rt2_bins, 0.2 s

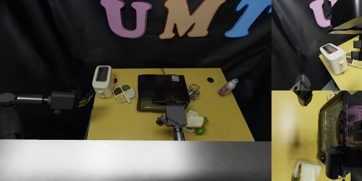R 358 -168 240, 22 23 -95, -86 51 -7, 124, tips -60 -29 152, -103 -170 146, -79 -190 142, -6 -90 64. L 462 382 306, 84 33 -44, 33 -94 -7, 128, tips -61 48 146, -95 191 126, -74 219 119, -11 105 32. Base. Camera 61 0 970, 53 1 -85, 1 -100 0

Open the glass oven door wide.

0 130 129 120 128 129 127 0 128 128 128 128 128 128 128 128 128 128 128 128 128 128 128 128 128 128 2 128 128 128 128 128 128 128 128 128 128 128 128 128 128 128
